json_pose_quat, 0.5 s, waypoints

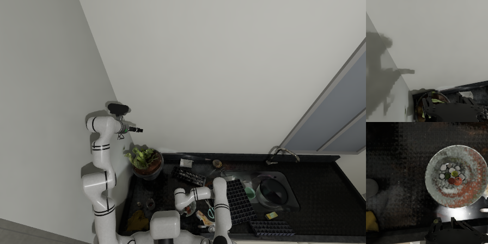R 189 -40 96, -9 2 -100, -10 -100 -1, 25. L 523 225 592, 61 -7 -79, -16 -99 -3, 62. Camera -53 -57 1255, 70 1 -72, 2 -100 1
{"right": {"position": [0.189, -0.040, 0.096], "rotation": [0.007, -0.998, 0.047, 0.047], "gripper": 0.025}, "left": {"position": [0.523, 0.225, 0.592], "rotation": [0.011, 0.942, -0.078, 0.326], "gripper": 0.062}}

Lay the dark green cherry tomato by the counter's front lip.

{"right": {"position": [0.276, -0.083, 0.084], "rotation": [-0.002, -0.977, 0.211, 0.006], "gripper": 0.026}}
